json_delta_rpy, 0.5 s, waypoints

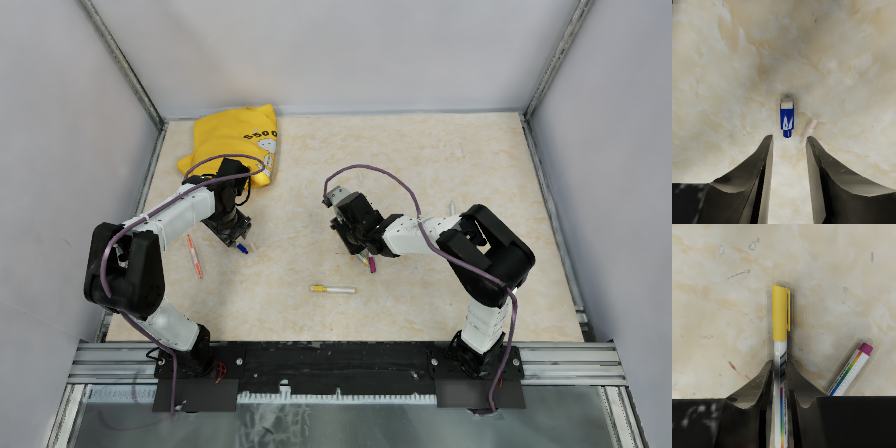R 297 -32 18, 50 40 -77, 62 -78 0, 9. L 291 250 55, 22 25 -94, 76 -65 1, 24. Camera -186 -51 941, 50 5 -86, 1 -100 -5

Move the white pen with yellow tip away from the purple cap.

{"right": {"position": {"x": -3.4, "y": 10.4, "z": 49.5}, "rotation": {"roll": -0.4, "pitch": 0.9, "yaw": -3.8}, "grip": 0.00}, "left": {"position": {"x": 0.1, "y": 0.2, "z": 0.1}, "rotation": {"roll": 0.1, "pitch": 0.0, "yaw": 0.0}, "grip": 0.28}}
